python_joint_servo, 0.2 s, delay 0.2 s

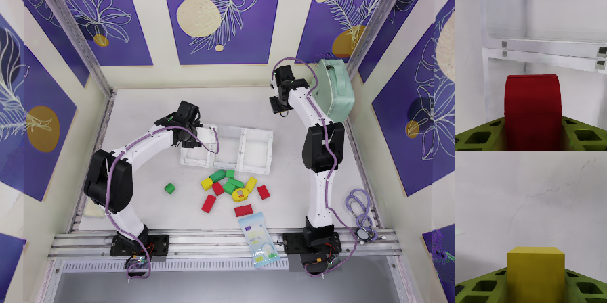R joints 10 126 115 -52 10 -5, 533 -243 119, 45 -9 -89, 18 -96 19, 30. L joints -27 99 74 -32 1 71, 390 101 119, 46 -26 -85, -87 7 -49, 31. Camera -164 -11 946, 50 0 -86, -1 -100 -1
right.servo_j([0.182, 2.207, 2.008, -0.915, 0.175, -0.091])
right.gripper.move(0.030)
left.servo_j([-0.480, 1.729, 1.286, -0.565, 0.021, 1.233])
left.gripper.move(0.031)

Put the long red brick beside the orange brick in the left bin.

right.servo_j([0.366, 1.881, 1.810, -1.117, 0.241, -0.660])
right.gripper.move(0.018)
left.servo_j([-0.468, 1.759, 1.252, -0.445, -0.014, 1.274])
left.gripper.move(0.018)
